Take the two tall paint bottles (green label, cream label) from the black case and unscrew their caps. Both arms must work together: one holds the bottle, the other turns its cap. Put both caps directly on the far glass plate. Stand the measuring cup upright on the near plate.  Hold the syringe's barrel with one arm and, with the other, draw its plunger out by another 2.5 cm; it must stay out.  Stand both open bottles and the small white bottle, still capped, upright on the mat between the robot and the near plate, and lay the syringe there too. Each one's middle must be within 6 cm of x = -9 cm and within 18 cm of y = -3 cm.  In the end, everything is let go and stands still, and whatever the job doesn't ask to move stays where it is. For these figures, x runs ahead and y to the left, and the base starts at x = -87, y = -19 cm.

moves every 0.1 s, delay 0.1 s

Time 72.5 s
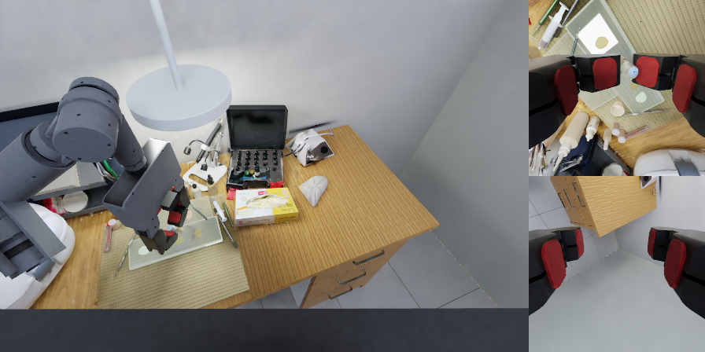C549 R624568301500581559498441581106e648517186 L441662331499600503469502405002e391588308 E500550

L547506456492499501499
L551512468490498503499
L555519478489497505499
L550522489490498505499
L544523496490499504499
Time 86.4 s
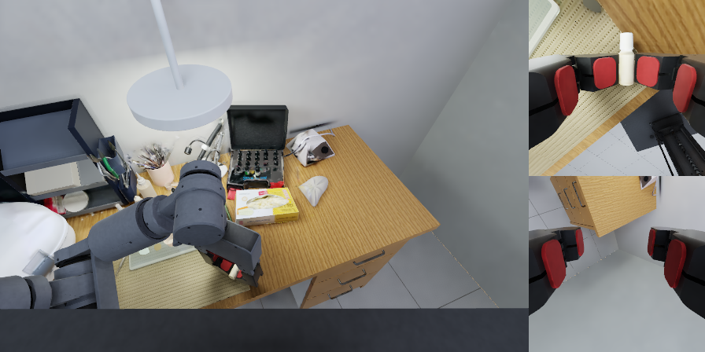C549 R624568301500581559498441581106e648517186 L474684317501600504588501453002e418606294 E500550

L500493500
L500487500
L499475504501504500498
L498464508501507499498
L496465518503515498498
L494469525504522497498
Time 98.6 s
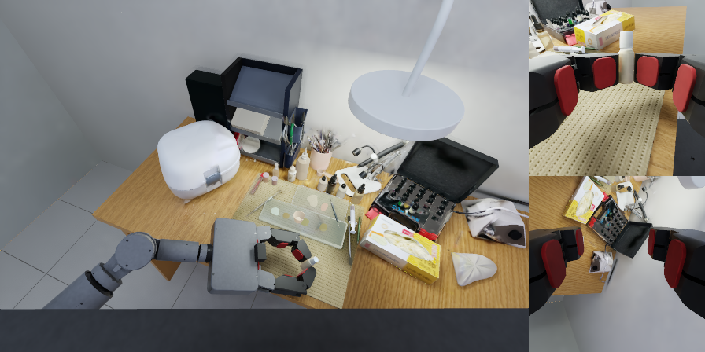C550 R624569301500581559498441581106e648518185 L535674318595530511508512401002e393633249 E500550

L535502493499487481498
L530503495499489484498
L526505496499490486498
L517507498499494491498e527496504
L509510500499497495498e512497516
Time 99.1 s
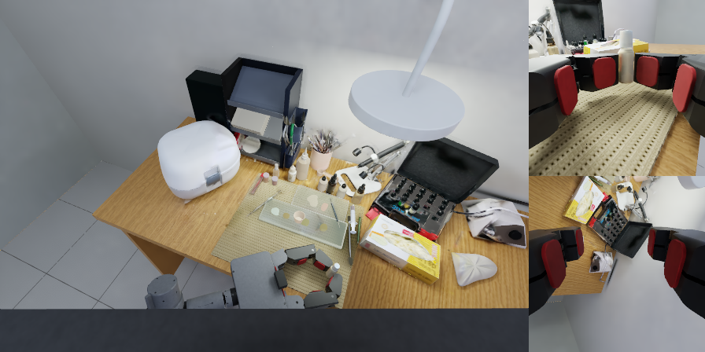C550 R624569301500581559498441581106e648518185 L550679314596506529528506404002e410634236 E500550

L503512502
L500510502
L500505501
hold
hold
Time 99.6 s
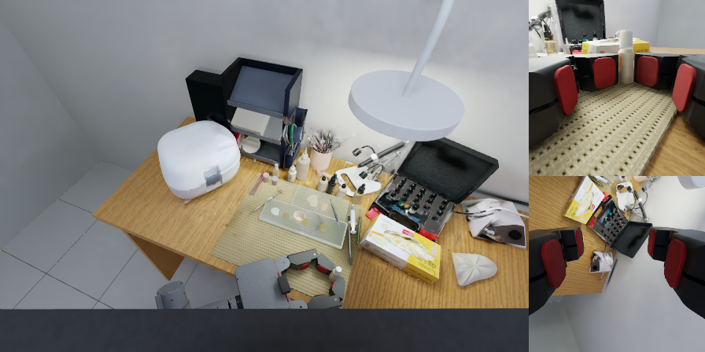C550 R624569301500581559498441581106e648518185 L550682315595503530530506405002e413633241 E500550

hold
hold
L500499500500500500507
L500498500
hold
hold
hold
hold
hold
hold
L500500500500500500509
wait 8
L496500495
L493500491
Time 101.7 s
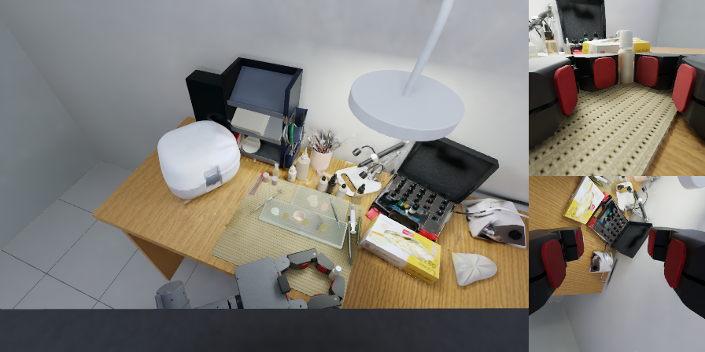C550 R624569301500581559498441581106e648518185 L549682315595503531530506405002e412633240 E500550

L491501489
L490500488
L489500490500500500540e480503493
L489501492500500500540e479503497
L486500495500500500540
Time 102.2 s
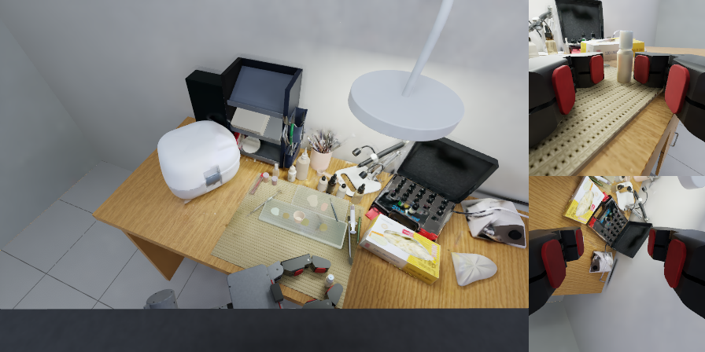C550 R624569301500581559498441581106e648518185 L544682310595503530530505405047e406634235 E500550

L484499496500500500540
L480499497500500500540
L477499498500500500526
L479499500500500500507
L483499501e482500499
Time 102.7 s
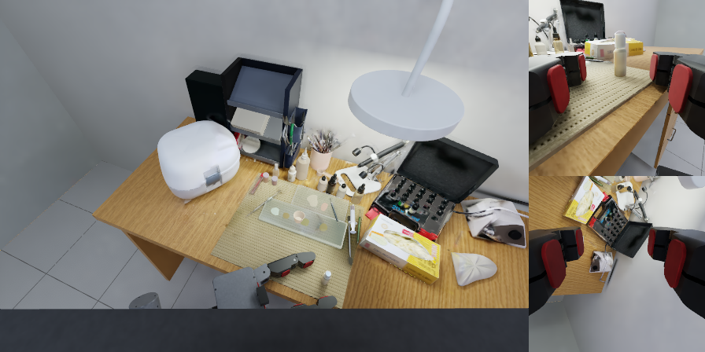C550 R624569301500581559498441581106e648518185 L533682308595503530530505405106e397635232 E500550

L491499501e488500500
L497500501
hold
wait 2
R500506504498501500500 L495499503
R499512508497501500500 L490500504
